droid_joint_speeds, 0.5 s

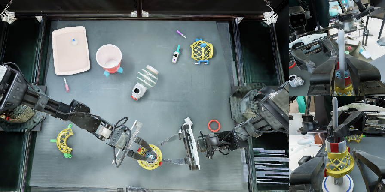R joints 38 18 58 29 -84 -8, -179 -82 135, -18 98 8, 98 18 1, 43. L joints -16 18 33 17 -48 -10, -196 -47 167, -48 -87 -7, -87 48 0, 4. Camera -207 -15 934, 27 -1 -96, 0 -100 1

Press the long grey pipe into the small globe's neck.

[0.00, 0.00, 0.00, 0.00, 0.00, 0.00, 0.28, 0.00, 0.00, 0.00, 0.00, -0.02, 0.00, 0.59]
